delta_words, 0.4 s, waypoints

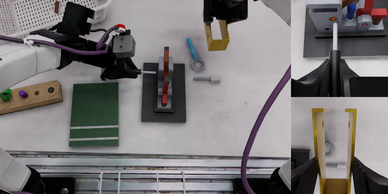R 181 532 419, 1 88 48, 100 -3 3, 45. L -34 611 307, 90 44 -6, -6 -1 -100, 14. Camera 690, -1 93 36, 100 1 0

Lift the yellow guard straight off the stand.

R right 50 down 52 away 30 tipaway 3 ccw 5 tipleft 2 close 16 L right 0 close 14
